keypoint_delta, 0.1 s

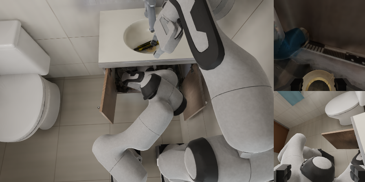R 56 534 347, -48 74 -48, -6 52 86, 78. L -1 1156 616, -23 75 62, 94 -1 35, 40. Camera 1199, -2 94 33, 100 2 0

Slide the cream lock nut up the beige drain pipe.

R500500500500500500500500500 L505464490490494504501493509
